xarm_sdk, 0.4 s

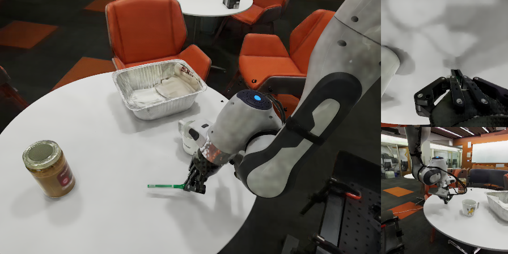R 562 138 43, 27 19 -94, -51 86 2, 11. Camera 404 474 660, 32 -63 -71, -85 -52 7
arm.set_servo_cartesian([561.9, 138.4, 43.0, 178.5, 19.1, -149.5])
arm.set_gripper_position(103)

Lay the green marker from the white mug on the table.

arm.set_servo_cartesian([564.5, 141.9, 20.7, 179.8, 19.7, -148.2])
arm.set_gripper_position(0)
